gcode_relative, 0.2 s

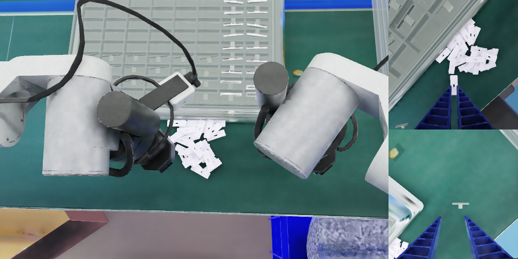R 316 -323 37, 14 -15 -98, -74 -67 0, 43. L 314 -85 62, 14 -16 -98, -73 -68 1, 11. Camera 171 -204 715, 25 9 -97, 3 -100 -8

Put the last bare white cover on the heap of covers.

T1 G91 G1 X0.1 Y-15.1 Z-7.8 A0.1 B0.1 C-0.4 S42.3
T2 G91 G1 X1.9 Y-35.7 Z-8.6 A0.1 B0.3 C1.3 S4.7
